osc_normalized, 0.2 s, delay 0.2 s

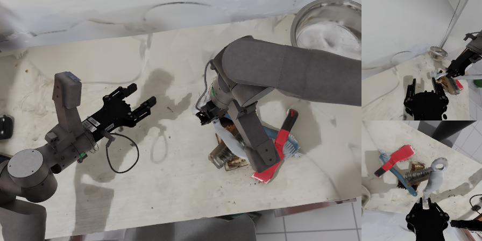R 383 -71 131, 9 11 -99, -40 91 6, 17. L 433 78 157, 62 -73 -29, -67 -68 29, 53. Camera 147 -5 850, 31 0 -95, -7 -100 -3

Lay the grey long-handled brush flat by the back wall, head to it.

[0.085, 0.049, 0.032, 0.214, -0.038, -0.105, 1.00, -0.013, -0.013, 0.012, -0.190, 0.129, 0.027, -0.50]
